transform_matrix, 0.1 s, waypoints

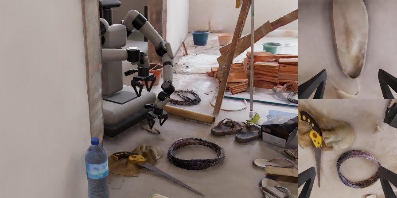R 356 -175 332, -1 1 -100, 0 100 1, 89. L 303 32 49, -16 4 -99, 32 95 -1, 75. Camera 1239 -1474 866, -52 79 -34, 84 55 0
right matrix: -1.000 0.005 -0.007 0.356 0.005 1.000 0.013 -0.175 0.008 0.013 -1.000 0.332; gripper: 0.089
left matrix: -0.934 0.317 -0.164 0.303 0.315 0.948 0.044 0.032 0.170 -0.010 -0.985 0.049; gripper: 0.075

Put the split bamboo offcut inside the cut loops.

right matrix: -1.000 0.005 -0.007 0.356 0.005 1.000 0.013 -0.173 0.008 0.013 -1.000 0.334
left matrix: -0.939 0.303 -0.164 0.305 0.300 0.953 0.040 0.035 0.169 -0.011 -0.986 0.048; gripper: 0.076
